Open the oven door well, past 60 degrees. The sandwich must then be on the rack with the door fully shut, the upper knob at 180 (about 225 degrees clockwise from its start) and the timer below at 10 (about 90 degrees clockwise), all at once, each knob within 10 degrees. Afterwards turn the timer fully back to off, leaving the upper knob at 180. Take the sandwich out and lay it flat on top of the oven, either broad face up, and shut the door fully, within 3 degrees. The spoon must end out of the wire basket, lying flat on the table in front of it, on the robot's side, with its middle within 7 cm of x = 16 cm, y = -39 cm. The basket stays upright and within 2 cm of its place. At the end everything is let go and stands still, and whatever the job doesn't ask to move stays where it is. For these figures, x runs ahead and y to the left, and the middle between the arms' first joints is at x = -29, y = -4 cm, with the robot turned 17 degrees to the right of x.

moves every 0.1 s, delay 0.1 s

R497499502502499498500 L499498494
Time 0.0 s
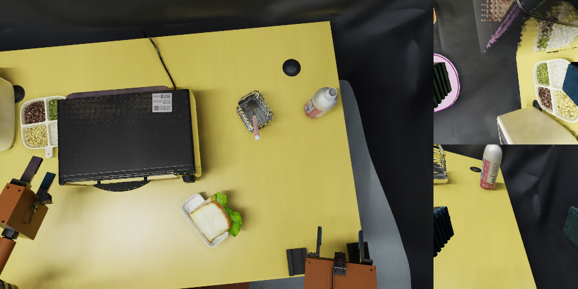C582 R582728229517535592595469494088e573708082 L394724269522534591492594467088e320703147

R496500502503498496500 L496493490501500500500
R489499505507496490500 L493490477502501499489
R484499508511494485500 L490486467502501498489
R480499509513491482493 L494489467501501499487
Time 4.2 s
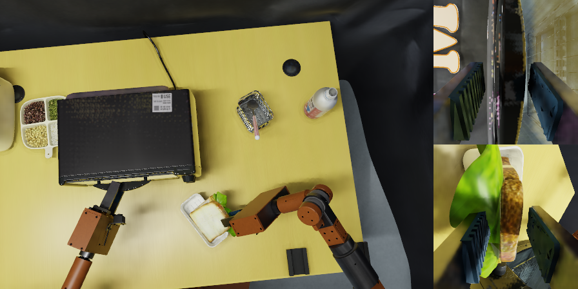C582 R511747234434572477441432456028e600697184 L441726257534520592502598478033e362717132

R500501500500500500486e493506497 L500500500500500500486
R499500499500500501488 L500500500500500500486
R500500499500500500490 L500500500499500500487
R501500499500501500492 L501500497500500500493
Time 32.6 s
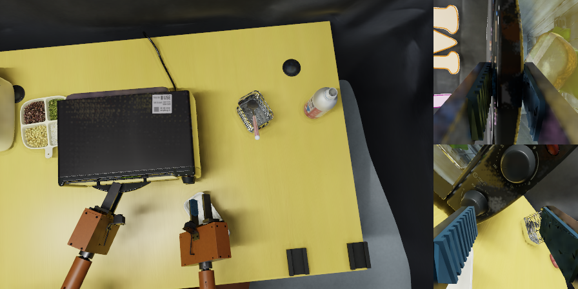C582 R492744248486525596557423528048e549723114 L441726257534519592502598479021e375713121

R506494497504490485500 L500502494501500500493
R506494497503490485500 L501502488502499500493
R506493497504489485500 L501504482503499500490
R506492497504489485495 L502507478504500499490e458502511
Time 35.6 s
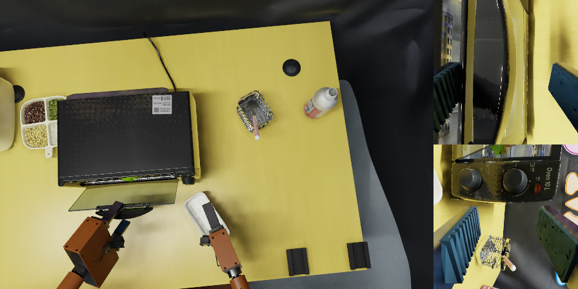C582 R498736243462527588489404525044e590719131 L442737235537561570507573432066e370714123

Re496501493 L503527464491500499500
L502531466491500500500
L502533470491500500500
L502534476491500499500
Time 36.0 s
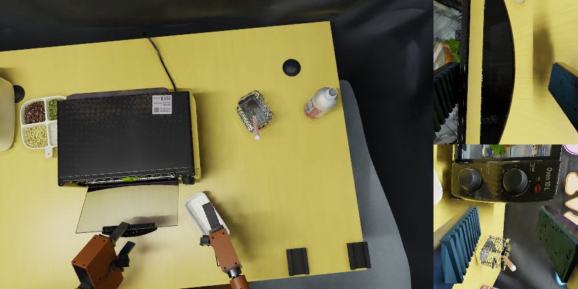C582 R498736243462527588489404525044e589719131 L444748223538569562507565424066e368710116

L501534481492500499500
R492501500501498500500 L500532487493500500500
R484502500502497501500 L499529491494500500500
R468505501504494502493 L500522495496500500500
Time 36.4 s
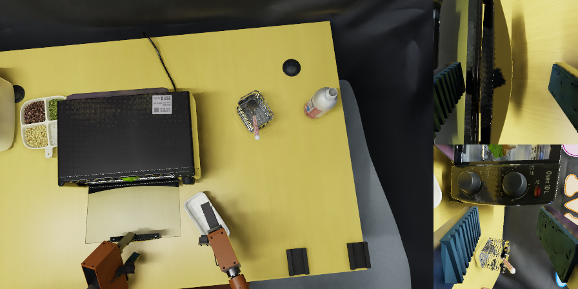C582 R496736243460526588489403524044e587720131 L445762215539575554508555417066e365709115

R453507501505491503493 L500516498497500500500
R452508505504492503494 L493498495
R453507510504493503495e466508511 L487483490
R459507517503495502500e465506515 L474482492508500501493
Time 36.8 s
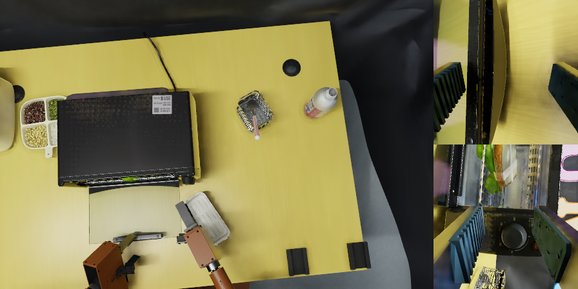C582 R477739244449519584491402516037e577722135 L443766212539577550508551415066e362707115

R464507521502496501500 L463483498515500501493
R468505524502497501500 L458489497516500502489
R470505524502498501500 L457492498517500503492
R478503517 L467495499512500502494
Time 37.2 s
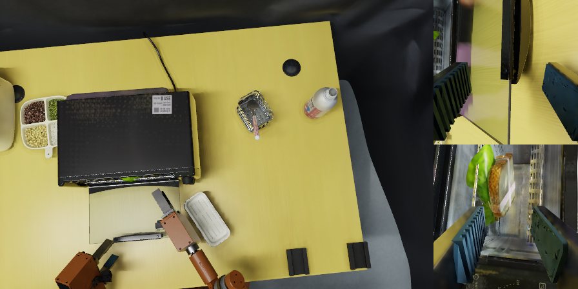C582 R461742253444515582492401512035e565724143 L427758212538564567507570429055e353695102

R486501510500499501500 L476500497506499502500e507480481
R493500505 L489499500503499501500
L497501499
L500500500
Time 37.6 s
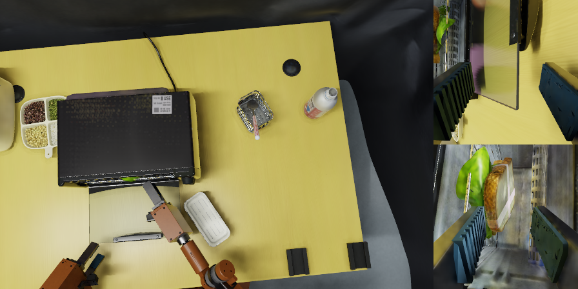C582 R456743258443514581492401511035e559724147 L420757212536558573506576436051e354687094

hold
hold
R497502504
R493503507
R491503511
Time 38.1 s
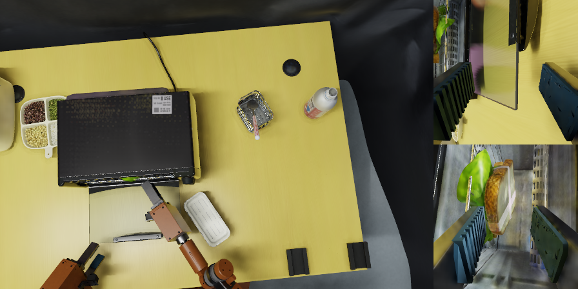C582 R455744259443514581492401511035e556724148 L420757212536558572506576435051e354687094

R490503514
R491504513500500500508
R492504511500500500508
R493503511500500500506
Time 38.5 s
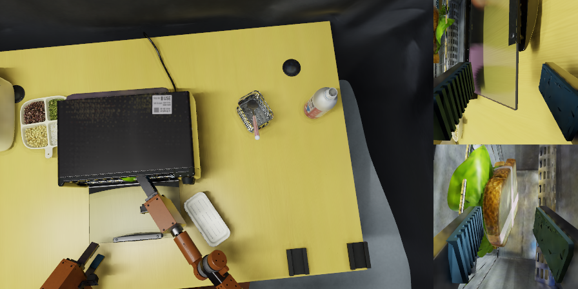C582 R451746264443514581492401511043e551723152 L420757212536558572506576435051e354687094

R493502511
R492501511
R491500512
R494497509500500500492
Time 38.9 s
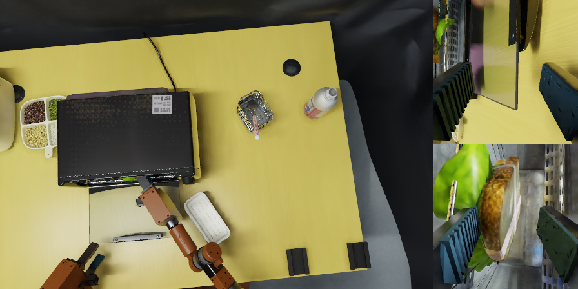C582 R448746268443514581492401511045e547722155 L420757212536558572506576435051e354687094

R497494505500500500492
R498493503500500500485
R498492502500500500485
R498492503500500500485
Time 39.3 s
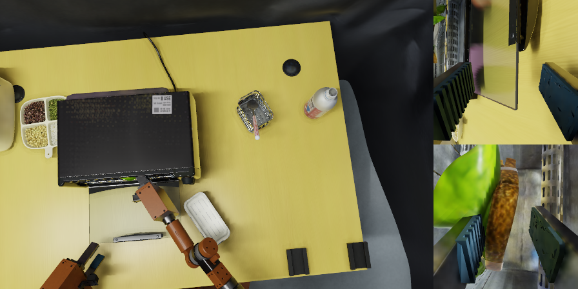C582 R446744271443514581492401511030e546721158 L420757212536558572506576435051e354687094

R498492503500500500485
R499491502501500500487
R500490501501500500489
R501491498500500500491
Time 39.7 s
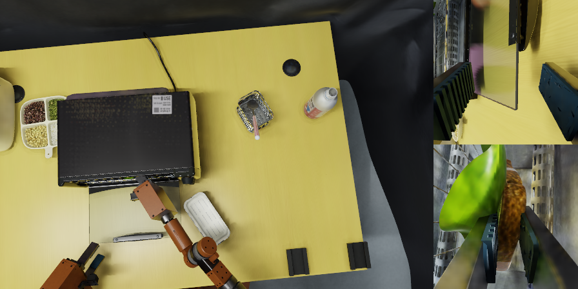C582 R446741272443514581492401511012e548721160 L420757212536558572506576435051e354687094

R502490497500500500493
R502495499500500500494
R501499500500500500495
R500500500500500500495
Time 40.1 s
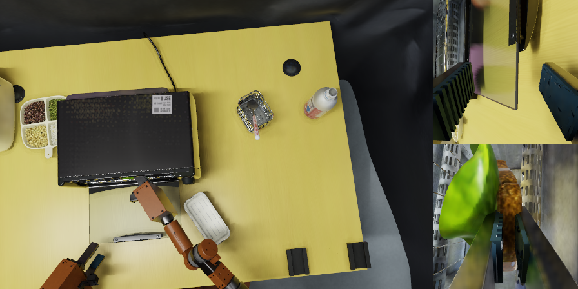C582 R446737271443514581492401511007e550721161 L420757212536558572506576435051e354687094

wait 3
R504499492
R508499484
R515499466
R522498452
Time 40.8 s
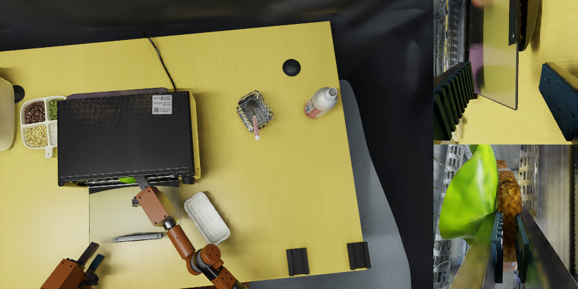C582 R449736266443513581492401511007e554722157 L420757212536558572506576435051e354687094

R527498446
R528499444
R533499446
R535497447499499500494
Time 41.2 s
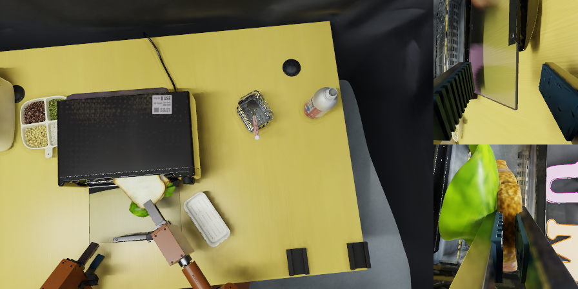C582 R462735240442513581493401511007e569724135 L420757212536558572506576435051e354687094

R534490456
R531483463e533489465
R520466477e526492487
R509451488500499500494
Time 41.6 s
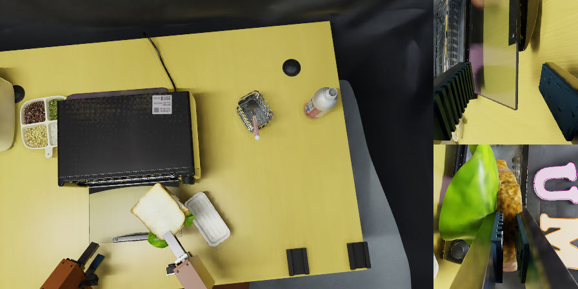C582 R473728225442514580492401512007e581721124 L420757212536558572506576435051e354687094

R500450503
R493451514
R486463530e480505541
R481475543501501500494e471505543
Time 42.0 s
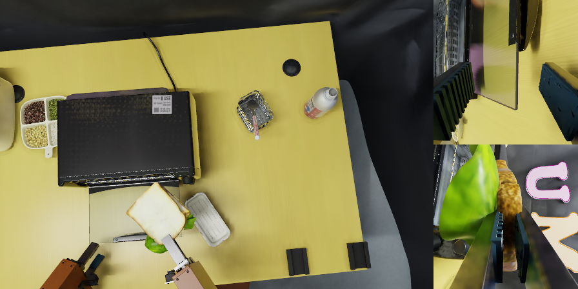C582 R473709228441515580492401512007e584720136 L420757212536558572506576435051e354687094

R478487550
R476492554
R477498555
R477501553e472493539
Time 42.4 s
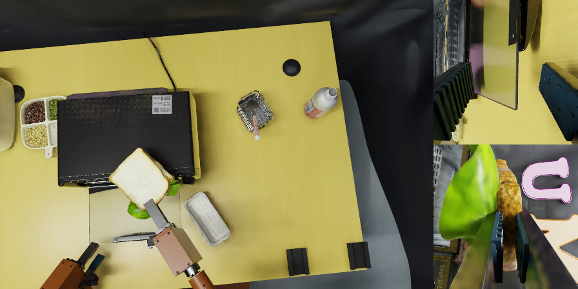C582 R464704249442514580492401512007e573720156 L420757212536558572506576435051e354687094

R477504552e471492535
R477505552
R483504540
R488503529
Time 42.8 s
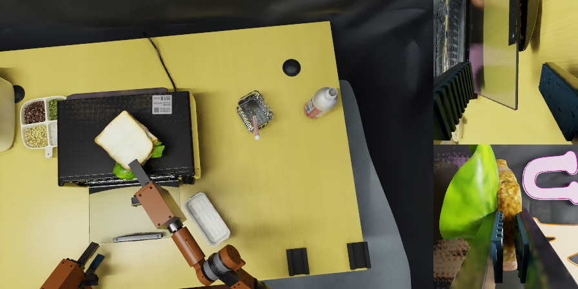C582 R454706271443514581492401511007e562717171 L420757212536558572506576435051e354687094

R494506515
R498508503
R500509500500501500514e495504492
R500508500500501500506e495504491
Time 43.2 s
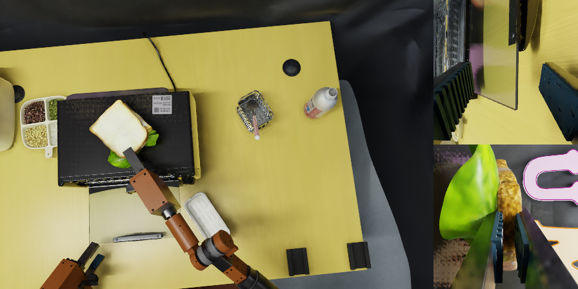C582 R451709276442514581492401511012e559715175 L420757212536558572506576435051e354687094

R500509499500500500514
R501509498500500500511
R502508497500500500518
R502508497500500500512
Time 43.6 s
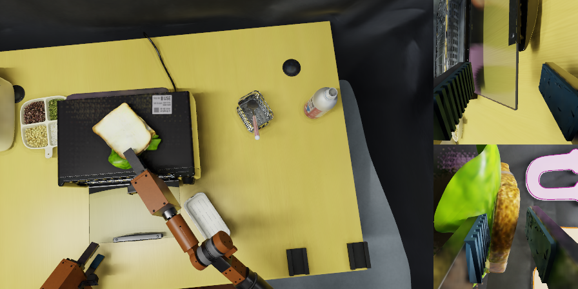C582 R451711276442513581492401511034e558717172 L420757212536558572506576435051e354687094

R502506497500500500510
R502504497500500500506
R505502494
R507501490
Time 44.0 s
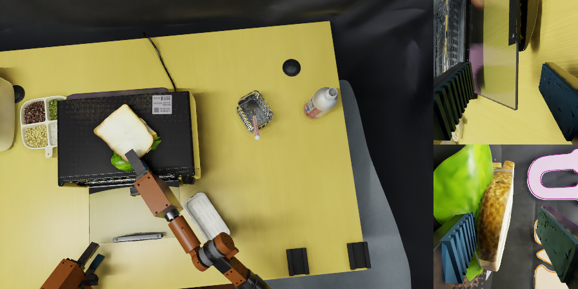C582 R452713275442513581492401511044e559717170 L420757212536558572506576435051e354687094

R511498485
R514496481
R508497488e505504487
R502500497e499502494
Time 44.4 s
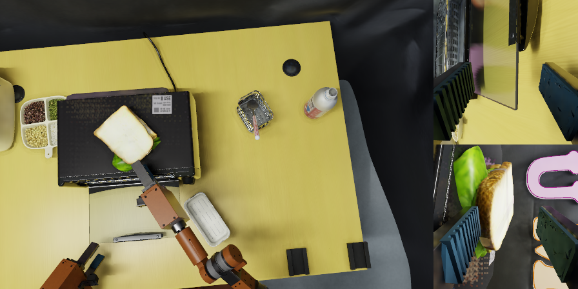C582 R457712268442513581492401510044e563719166 L420757212536558572506576435051e354687094

hold
hold
hold
R506498494499500500500 L500505506
R512495489498499499500 L500510511
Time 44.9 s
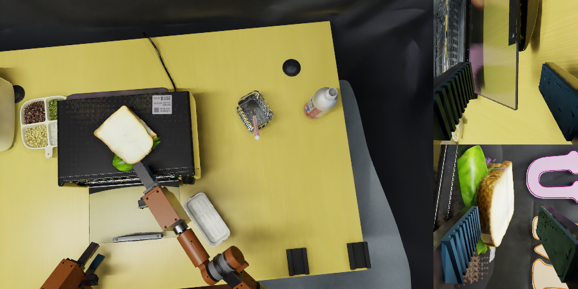C582 R458712267442514581492401511044e565719164 L420757212536559572506576435051e354688095

R524492478497498498500 L499515519
R534488469497497497500 L498520525
R542489475494495495500 L498502520502500500500
R548493485491494493500 L499483511
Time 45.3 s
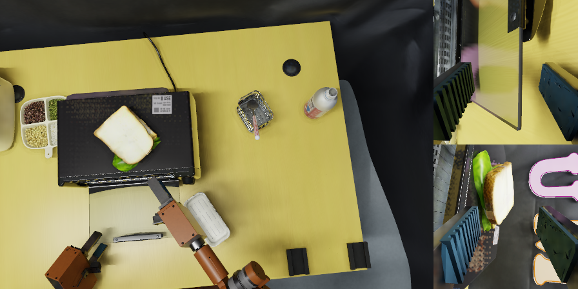C582 R468709257440521577488402517044e579716164 L419763220536559573506576435051e352694102

R553495500489491491500 L499474507503500501500
R560501513487490488500 L501469506505501500500
R558504519487490488500e555444528 L500463511506500500500
R557504525489491488500e539454518 L499458516507500501500
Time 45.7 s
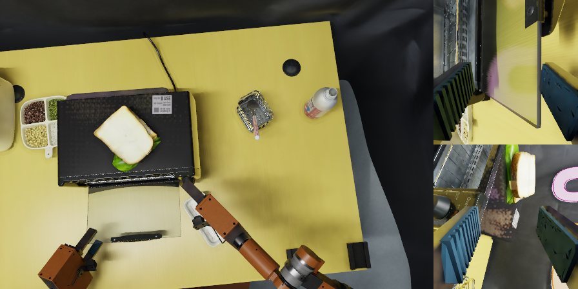C582 R493709257433546559468411534044e609694179 L418751223536555576505580440051e349695104

R551510526488492491500 L498459520507500500500
R548515530489492491500 L498462523507500500500
R544520534489493492500e496491515 L498467528508500501500
R541523538490494492500e483504516 L498470531508500501500
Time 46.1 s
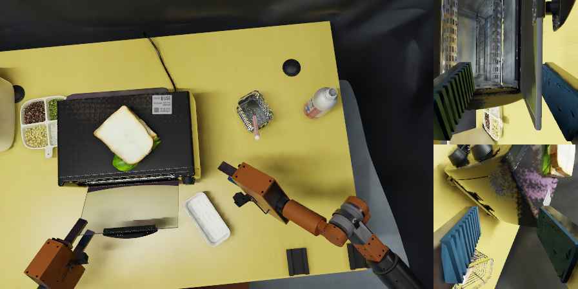C582 R512716267435563542452423542044e618680185 L418736231535548581505585447051e346697108

R537523538490494494500 L498475533507500500500e489519532
R535524536491493493500 L498479534507501500500e489519535
R537525538492494493500e469496531 L498484532507501501500
R534524535491495494500e460497534 L497489528506500501500
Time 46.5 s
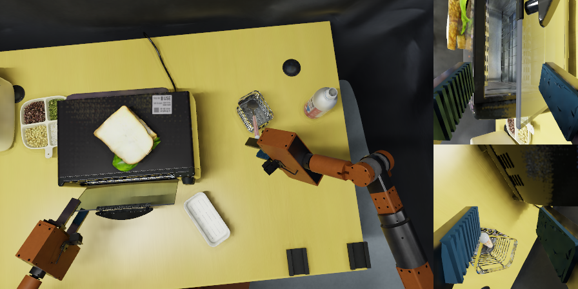C582 R530727283439576525439436547044e610678195 L417727246535539585504590457051e343705120

R522514527493497497500 L498493523504500500500
R512509516496498497500 L499495518504500500500
R506504508 L499497513
Re488508501 L499499509e494503513
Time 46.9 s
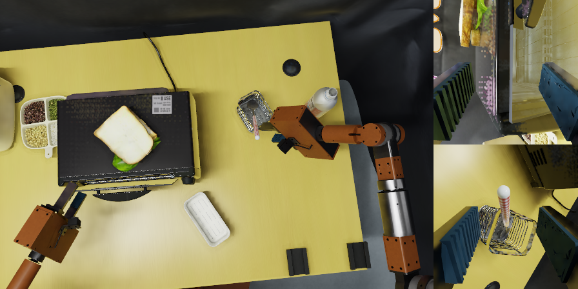C582 R538733292443581515434444549044e599676205 L416724255535534587503593463051e342709128

Re488511499 L500499507501500500500e495502510
R497498501 L500499505
L499500503
L499499503
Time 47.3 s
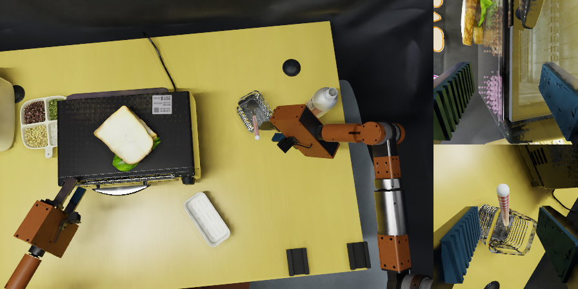C582 R538733293443581515433444549044e596678205 L416723258535533588503593464051e341710131

L497497495
Re492506500 L495494487
Re491507500 L492491478
R498499500 L489489471
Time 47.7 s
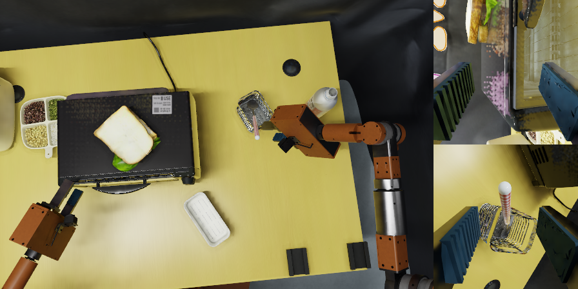C582 R539733293443581515433444549044e595679205 L414721255535532588504593465051e340708128

L490491475
L493495482
L496497491
L499499498
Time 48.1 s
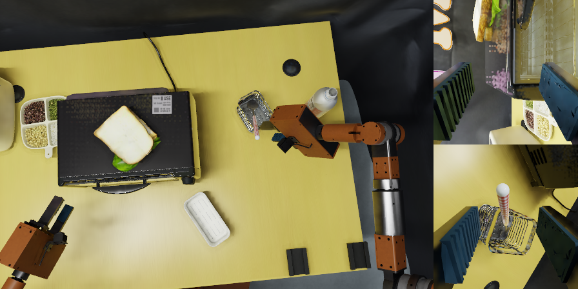C582 R538733293443581515433444549044e595679205 L410717246535532588503593465051e338701118

hold
hold
hold
R496507500500499500496
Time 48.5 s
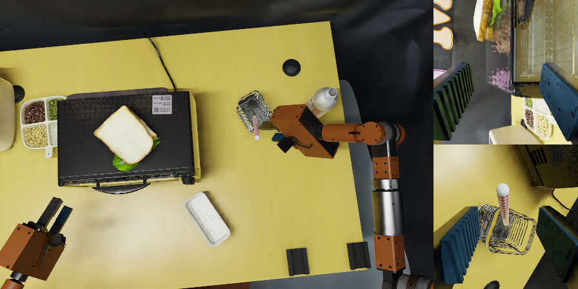C582 R538732293443581515433444549044e594680205 L410716245535532588503593464051e338700117

R491513501
R485521500499498500492
R481527500499497500493
R484522501500498500487
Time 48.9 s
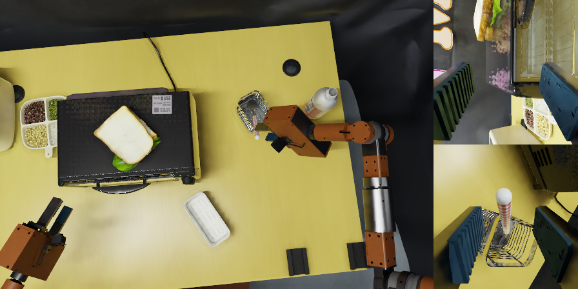C582 R534739293443581514432444547038e590681206 L410716245535532588504593464051e338700117

R488515501500499500488
R493508500500500500487
R498502500500500500487e494504499
R500500500500500500488e494503500
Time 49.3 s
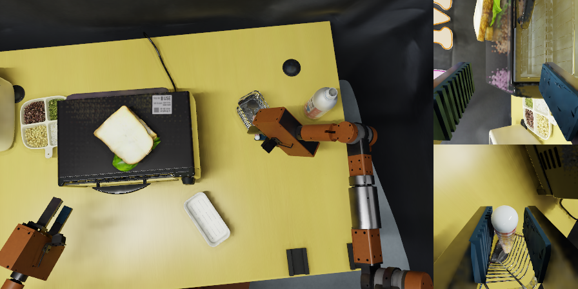C582 R530745294443581513431444546020e585683207 L410716245535532588504593464051e338700117

R500499500500500501490
R500494497500500501492
R500489495500500500493
R501478492500500500495
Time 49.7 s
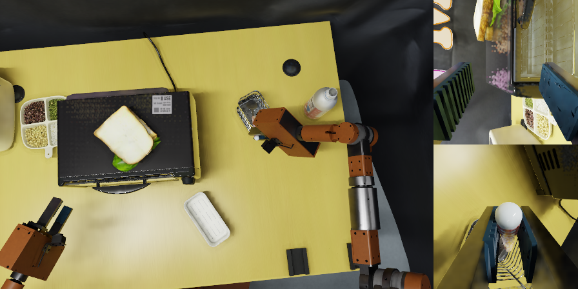C582 R529743293442581513432444546013e586684206 L410716245535532588504593464051e338700117

R501469489500500500495
R502459490500500500504
R502452492
R502457496e501496502
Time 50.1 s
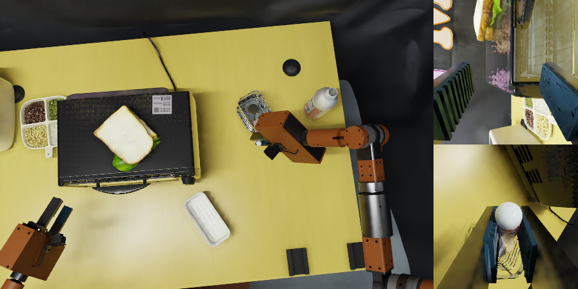C582 R529730287443581512431445547013e591683204 L410716245535532588504593464051e338700117

R502464497e496498503
R500478500
R501495501
hold
